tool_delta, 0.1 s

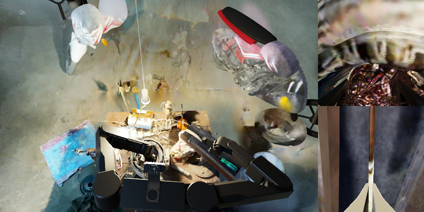R 360 1160 395, -4 100 4, 59 -1 81, 5. L -81 1343 375, -8 92 -38, -83 15 54, 61. Camera 1446, 1 84 54, 100 -1 0

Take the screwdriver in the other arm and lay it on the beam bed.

R500500500501500500514 L500500500500500500494
